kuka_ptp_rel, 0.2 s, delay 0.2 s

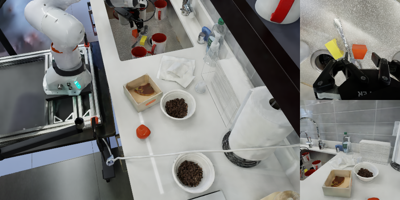R joints 41 50 8 -111 -26 157 40, 369 440 -120, 2 -7 -100, -49 87 -8, 66. Camera 181 -791 942, 12 53 -84, 97 -22 0

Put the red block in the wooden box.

PTP_REL {A1 0.10, A2 0.11, A3 -0.05, A4 0.17, A5 -0.02, A6 -0.11, A7 0.06}
GRIP(65.9)
